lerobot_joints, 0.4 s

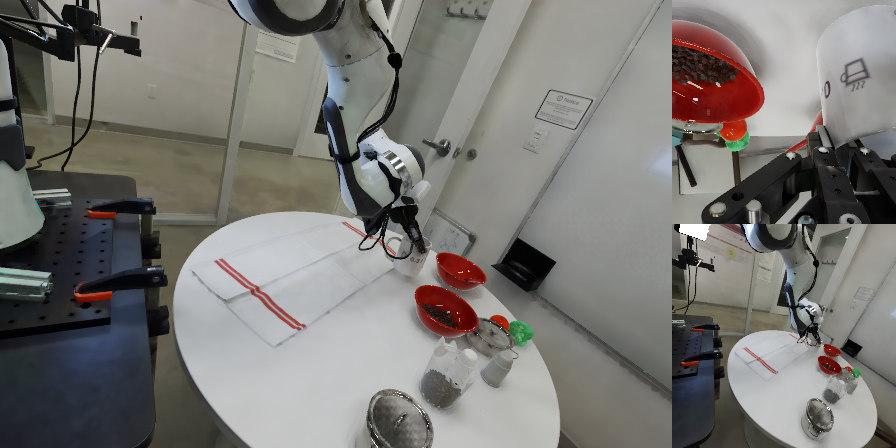R joints -2 68 0 -68 -89 162 106, 838 -23 128, 63 -31 -71, 45 90 0, 9. Camera 157 -518 494, 55 72 -42, 83 -47 28
{"j1.pos": -2.5, "j2.pos": 68.5, "j3.pos": 0.4, "j4.pos": -68.4, "j5.pos": -88.8, "j6.pos": 162.3, "j7.pos": 106.2, "grip.pos": 11}

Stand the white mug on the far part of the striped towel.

{"j1.pos": 8.1, "j2.pos": 55.4, "j3.pos": -4.0, "j4.pos": -90.5, "j5.pos": -102.2, "j6.pos": 159.1, "j7.pos": 129.9, "grip.pos": 0}
